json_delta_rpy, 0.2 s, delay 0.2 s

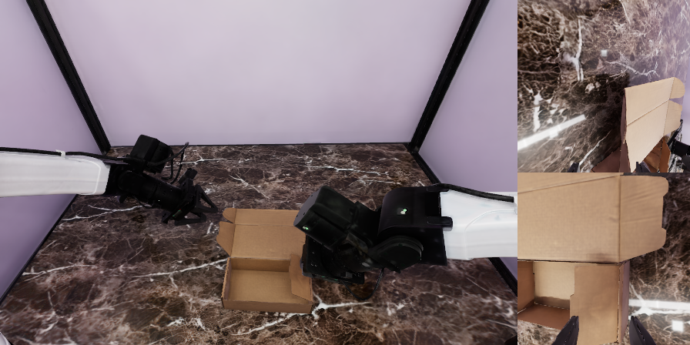R 188 -99 110, 39 25 -89, -8 -95 -30, 40. L 338 129 88, 15 -71 -69, 0 -69 72, 37. Camera -87 1 580, 76 0 -65, 0 -100 -1

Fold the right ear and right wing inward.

{"left": {"rotation": {"roll": -0.2, "pitch": 0.1, "yaw": -0.1}}}
